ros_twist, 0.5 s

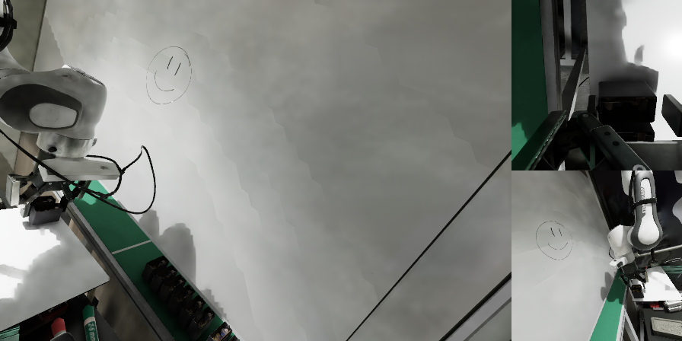R 333 102 79, -3 1 -100, -100 2 3, 65. Camera 92 -425 511, 91 34 -23, 41 -79 45

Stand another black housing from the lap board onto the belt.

twist: {linear: {x: 0.000, y: 0.001, z: 0.001}, angular: {x: -0.01, y: -0.01, z: 0.01}}
gripper: {position: 0.066}
